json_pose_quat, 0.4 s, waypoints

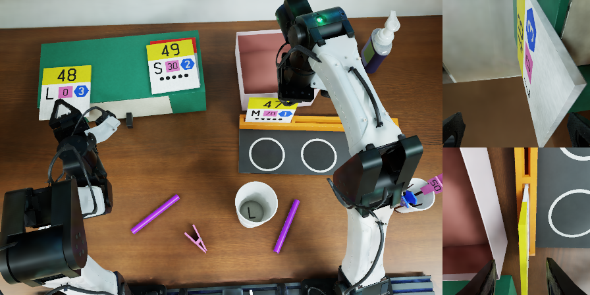R 424 -138 170, 8 2 -100, -99 9 -8, 35. L 415 373 132, 87 47 -13, -15 0 -99, 74. Camera 26 38 897, 35 -2 -93, -4 -100 1
{"right": {"position": [0.424, -0.138, 0.170], "rotation": [0.036, -0.673, 0.738, -0.022], "gripper": 0.035}, "left": {"position": [0.415, 0.373, 0.132], "rotation": [0.575, -0.632, 0.410, -0.319], "gripper": 0.074}}

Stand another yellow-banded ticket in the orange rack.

{"right": {"position": [0.423, -0.138, 0.170], "gripper": 0.036}, "left": {"position": [0.430, 0.382, 0.126], "rotation": [0.572, -0.634, 0.413, -0.317], "gripper": 0.075}}
